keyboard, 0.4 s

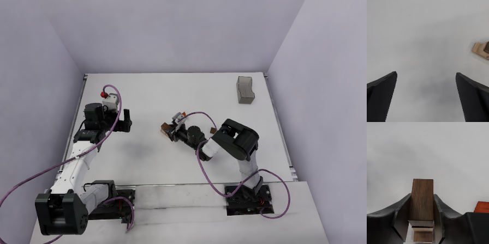R -56 880 483, -77 12 63, 63 0 78, 30. L -263 784 466, 22 57 79, 97 -8 -21, 91. Camera 952, 2 86 51, 100 -3 0

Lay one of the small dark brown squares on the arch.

R> z26
